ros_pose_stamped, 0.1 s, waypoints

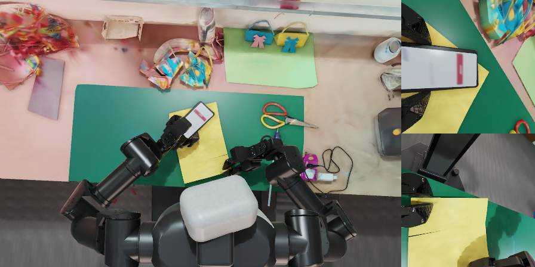R 161 -66 58, -34 58 -74, 94 24 -25, 9. L 344 75 5, 42 -42 -80, -70 -71 0, 82. Camera 218 31 1486, 6 0 -100, 0 -100 0
right_pose: {position: {x: 0.1609, y: -0.0659, z: 0.0582}, orientation: {x: -0.607, y: -0.709, z: -0.117, w: 0.340}}
right_gripper: {position: 0.0088}
left_pose: {position: {x: 0.3440, y: 0.0748, z: 0.0048}, orientation: {x: 0.878, y: -0.361, z: 0.291, w: 0.119}}
left_gripper: {position: 0.0815}

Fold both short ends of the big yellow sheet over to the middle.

right_pose: {position: {x: 0.2186, y: -0.0507, z: 0.0879}, orientation: {x: -0.609, y: -0.706, z: -0.106, w: 0.347}}
right_gripper: {position: 0.0000}
left_pose: {position: {x: 0.3405, y: 0.0765, z: 0.0012}, orientation: {x: 0.882, y: -0.356, z: 0.285, w: 0.116}}
left_gripper: {position: 0.0406}
